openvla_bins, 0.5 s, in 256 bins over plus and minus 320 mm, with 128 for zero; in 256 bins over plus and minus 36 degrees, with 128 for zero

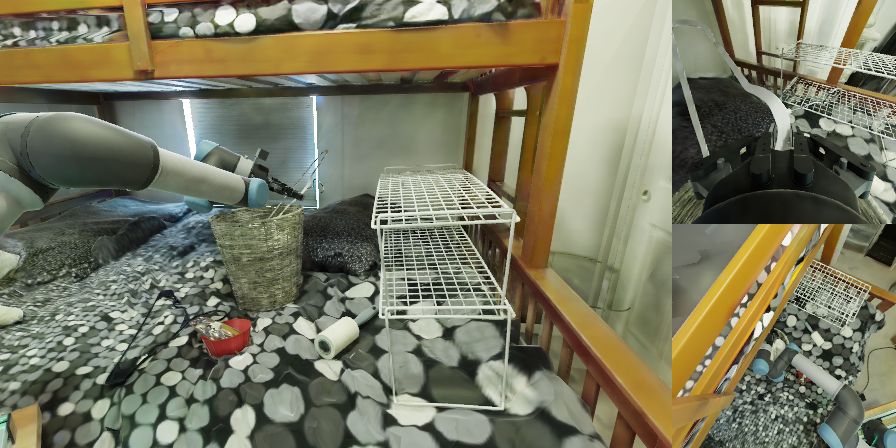R -118 -87 1069, 86 38 35, 29 20 -93, 22. Camera 541, -2 -95 -31

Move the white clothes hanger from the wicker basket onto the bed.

133 120 130 132 119 136 1
